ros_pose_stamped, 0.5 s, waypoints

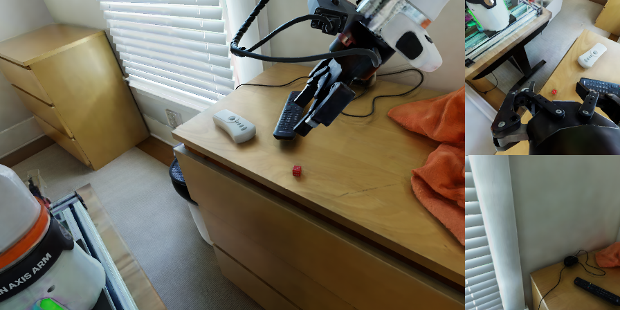R 441 -78 140, -47 44 -77, 72 69 -4, 88. Camera 121 -394 435, 39 68 -62, 78 -60 -17
pose: {position: {x: 0.4405, y: -0.0775, z: 0.1400}, orientation: {x: -0.378, y: -0.861, z: -0.115, w: 0.321}}
gripper: {position: 0.0884}

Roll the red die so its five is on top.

pose: {position: {x: 0.4719, y: -0.1089, z: 0.0615}, orientation: {x: -0.443, y: -0.782, z: -0.215, w: 0.382}}
